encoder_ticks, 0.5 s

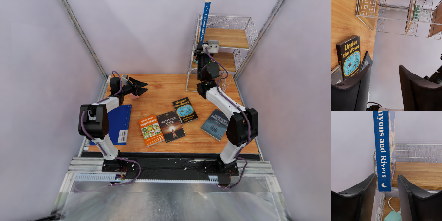R joints 22 103 86 49 21 -12, 530 -167 460, 86 -4 51, -4 -100 0, 30. L joints 1 106 63 23 49 -76, 465 164 195, 64 -74 -20, 14 -15 98, 38. Camera -114 11 864, 51 2 -86, 2 -100 -1
2297,3221,3028,2601,2289,1909,30,2063,3252,2767,2315,2607,1184,38

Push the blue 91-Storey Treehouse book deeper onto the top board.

2304,3218,3021,2610,2289,1907,13,2063,3252,2767,2315,2607,1184,38
